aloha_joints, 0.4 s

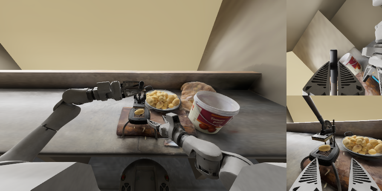R joints -111 -29 -8 -159 29 -45 -17, 282 -68 241, 83 35 -42, 36 -93 -6, 113. L joints 74 47 -5 -118 -30 -23 -56, 293 32 493, 22 -97 7, -68 -20 -71, 26. Base. Camera -108 23 693, 84 0 -54, 0 -100 0
[1.299, 0.821, -0.080, -2.063, -0.518, -0.400, -0.983, 0.21, -1.938, -0.512, -0.138, -2.778, 0.498, -0.783, -0.293, 0.94, 0.000, 0.000, 0.000]

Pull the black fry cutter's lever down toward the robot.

[1.395, 0.720, -0.074, -1.986, -0.369, -0.684, -0.984, 0.18, -1.938, -0.512, -0.138, -2.778, 0.498, -0.783, -0.293, 0.95, 0.000, 0.000, 0.000]
